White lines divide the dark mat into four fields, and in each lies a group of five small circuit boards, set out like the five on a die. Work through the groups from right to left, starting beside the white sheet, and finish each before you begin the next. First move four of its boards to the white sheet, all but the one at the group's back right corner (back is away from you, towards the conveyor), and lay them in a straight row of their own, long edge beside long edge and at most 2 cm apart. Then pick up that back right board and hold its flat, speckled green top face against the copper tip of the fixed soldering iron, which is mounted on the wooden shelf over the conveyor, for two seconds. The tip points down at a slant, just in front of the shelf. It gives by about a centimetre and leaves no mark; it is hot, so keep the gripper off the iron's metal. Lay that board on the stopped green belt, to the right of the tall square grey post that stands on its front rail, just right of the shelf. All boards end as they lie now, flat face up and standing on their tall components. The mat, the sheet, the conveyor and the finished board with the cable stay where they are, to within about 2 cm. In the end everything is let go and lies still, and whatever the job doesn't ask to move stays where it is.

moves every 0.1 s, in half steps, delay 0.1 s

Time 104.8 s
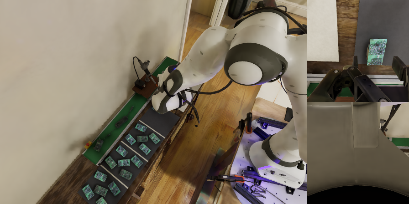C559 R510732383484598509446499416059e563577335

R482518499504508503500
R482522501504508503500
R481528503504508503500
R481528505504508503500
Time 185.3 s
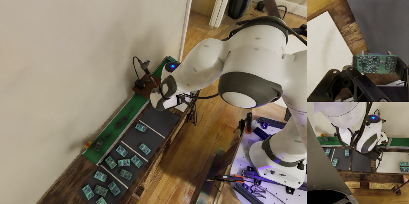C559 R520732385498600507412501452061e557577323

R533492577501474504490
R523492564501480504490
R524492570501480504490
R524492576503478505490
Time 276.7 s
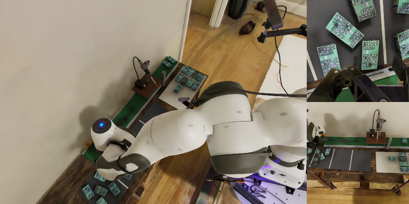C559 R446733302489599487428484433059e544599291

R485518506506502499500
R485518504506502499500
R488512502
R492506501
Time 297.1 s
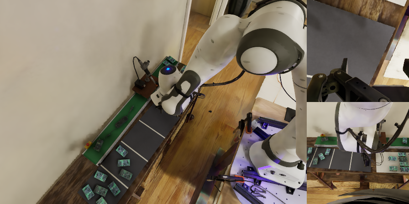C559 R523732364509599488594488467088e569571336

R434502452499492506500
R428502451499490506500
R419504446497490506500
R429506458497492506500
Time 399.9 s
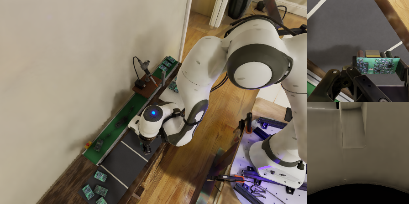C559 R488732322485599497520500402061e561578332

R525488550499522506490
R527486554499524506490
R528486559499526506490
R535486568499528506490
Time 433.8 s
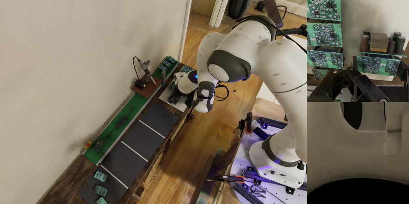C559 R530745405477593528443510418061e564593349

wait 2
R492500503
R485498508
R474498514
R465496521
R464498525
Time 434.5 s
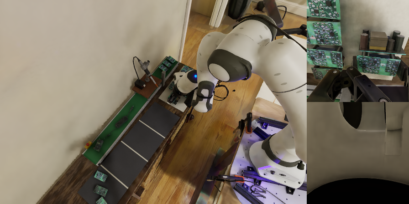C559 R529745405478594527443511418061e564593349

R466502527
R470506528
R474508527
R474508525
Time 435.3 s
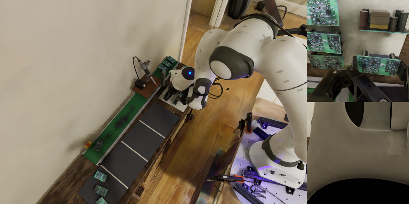C559 R523744408479594528443511419061e565592350

R484516516
R488516514
R488516514
R488516514
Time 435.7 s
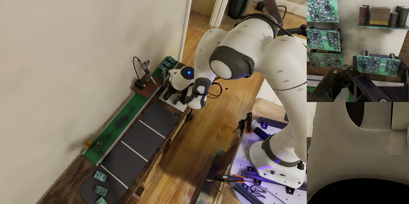C559 R523743409479594528443511419061e565592351

R490516513
R493516509
R495514505
R496508499
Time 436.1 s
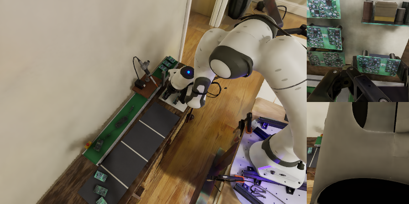C559 R522745410478594528443511418061e566594352

R496500497
R496496497
R498492498
R498492498
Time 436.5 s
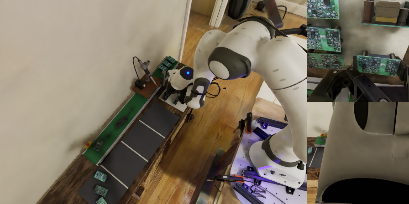C559 R521746411477594527444511418061e566596353

R501494496
R501494496
R503494496
R503496496
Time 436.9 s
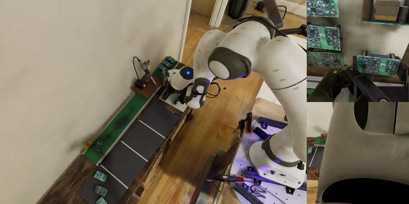C559 R521746411477593528444510418061e566596353

R505496497
R505496497
R505496497
R505496497
R505496497
R505496497
R505496497
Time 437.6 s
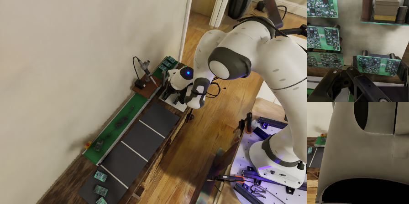C559 R521746410477593527443510418061e566595353

R502496498
hold
hold
hold
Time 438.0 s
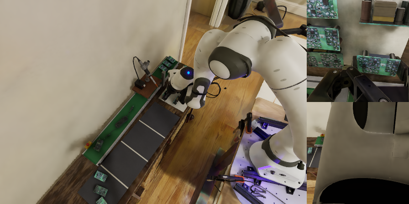C559 R521745410477593527443510418061e566595352

hold
hold
R500502502498500500515
R500502500498500500515
R500502502498500500515
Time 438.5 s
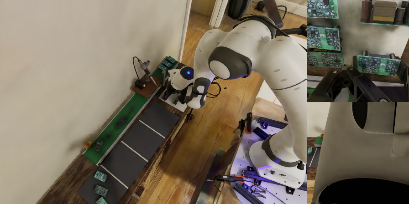C559 R521745410477593527444510418064e566595352

R500502502500500500509
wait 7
R503486496
R505470493
R509446491495500495500
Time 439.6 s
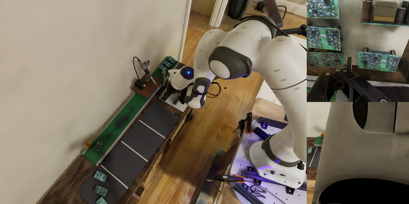C559 R521745410477593528443510418076e567594352

R514428488491500491500
R523426481480502481500
R530430476473504474500
R537442469468502469500
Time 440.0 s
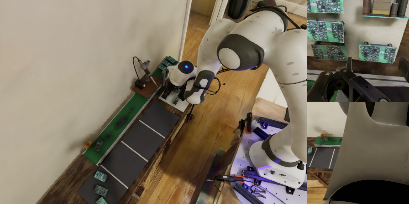C559 R523738409484596523443510418076e573586354

R541456465466500469500
R544476460464500469500
R538494457464500471500
R517504466473500480500
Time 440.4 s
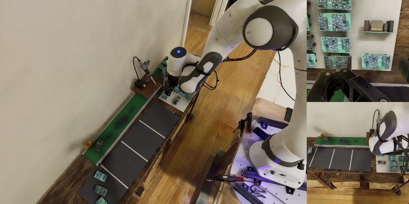C559 R531731405503600506443507418076e586577358

R506512473476500484500
R503516476478502487500
R503520478478502487500
R496522483479502491500
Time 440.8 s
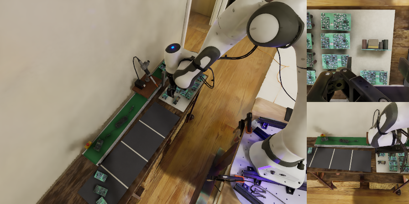C559 R536729401515599496443505418076e587576359

R490530488482502495500
R485536490486502500500
R483540490488502500500
R483540490488500502500
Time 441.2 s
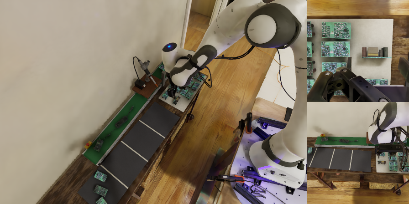C559 R538731400521597491442504418076e587578360

R481534491490500503500
R479526493491500505500
R478520495493500505500
R478518495493500505500
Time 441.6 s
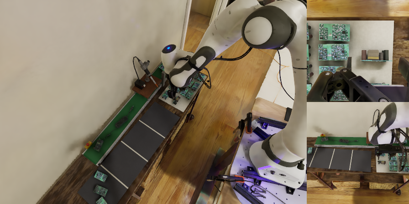C559 R538733399522597489442504418076e586580361

R478516495493500505500
R478516495493500505500
R482516495493500503500
R488514496
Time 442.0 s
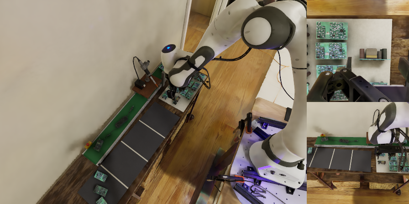C559 R537734399521597487442502418076e586581361

R492510499
R496504499
hold
R502494500
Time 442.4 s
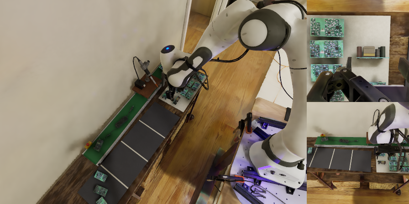C559 R536736399520597485442500418076e585584362

R502494498
R502494498
R502494498
R502494498
R502494498
R502494498
R502494498
R502494498
R502496498
R504496499
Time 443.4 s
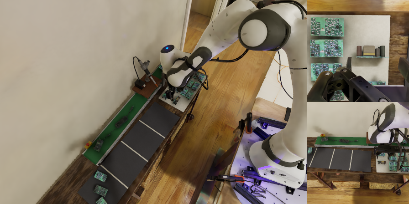C559 R535735399520597485442500418076e585583362

R504498499
R504500499
R505500497
R505502497
R504500499
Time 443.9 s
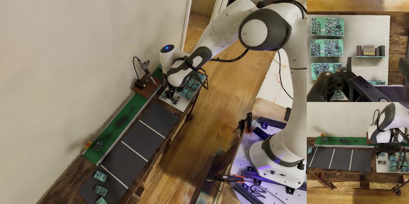C559 R535735399520597485442500418076e585583362

hold
hold
hold
hold
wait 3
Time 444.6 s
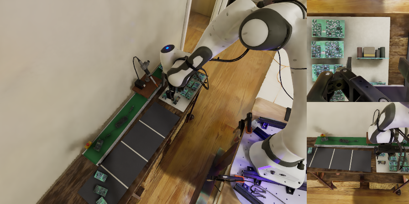C559 R536735399521597485442500418076e585583362

R498512502
R497524504
R495534503
R493544503
R492550503
R492552503
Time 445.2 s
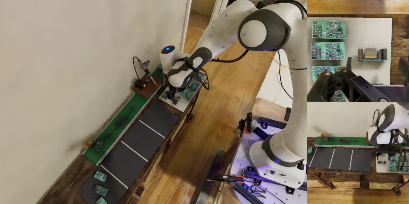C559 R537737399521597486442500418076e585584362

R489546507
R486542510
R484540514
R484538516
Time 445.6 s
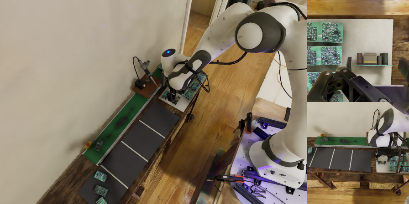C559 R538740397521597485442500418076e584586363

R488538510
R491538507
R491534507
R491528509
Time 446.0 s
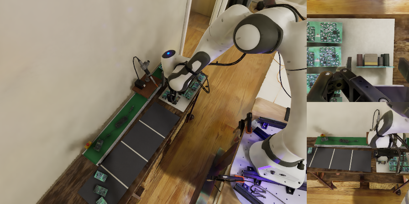C559 R538742397521597485442500418076e584587363

R488524510
R488522510
R488522510
R488522510
R488520510
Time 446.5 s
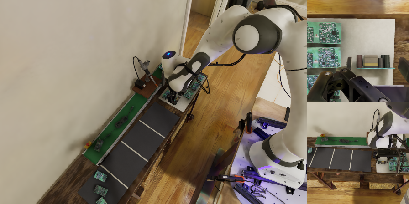C559 R538743397520597485442499418076e583588364

R490518511
R495512509
R497504506
hold
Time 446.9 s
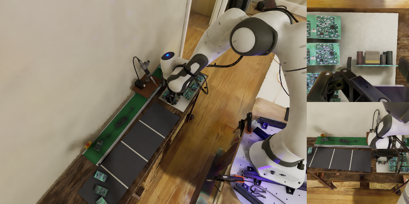C559 R536746398520597485443499418076e583591364

R502494500
R502494498
R503494496
R503494496
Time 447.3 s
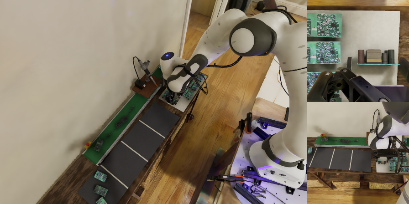C559 R536747399520597486442500418076e583591365

R503494496
R503494496
R503494496
R503494496
R503494496
R503494496
R503494496
R503494494
R505496495
R505498495
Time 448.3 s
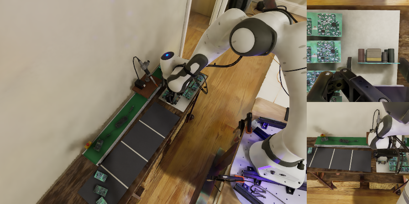C559 R536746399520597486442500418076e583591365

R505498495
hold
hold
hold
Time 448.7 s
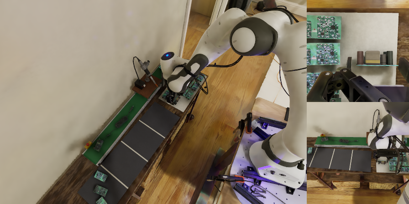C559 R537746398520597486442500418076e583590364

hold
hold
R500500502500502502460
R500500502500502502460
R500500502500500502460
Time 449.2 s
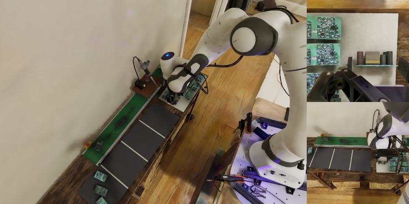C559 R537746398520597486442500418061e583590364

R500502500500500502460
R500502500500500502460
R500502502500500502460
hold
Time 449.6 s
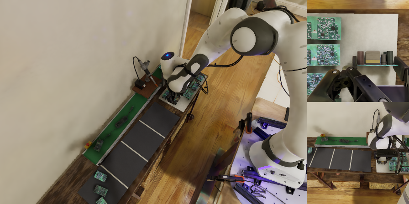C559 R537746398521597486442500418061e583590364

hold
hold
R496502499
R499480494
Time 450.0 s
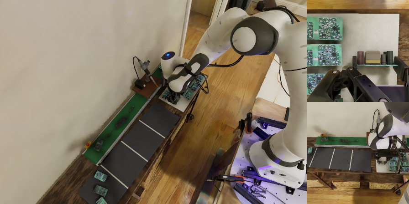C559 R537746399520597486442500419061e583590364

R503458490
R500434488502502500490
R498416488502504498490
R492424485507514495490
R489442476511524492490
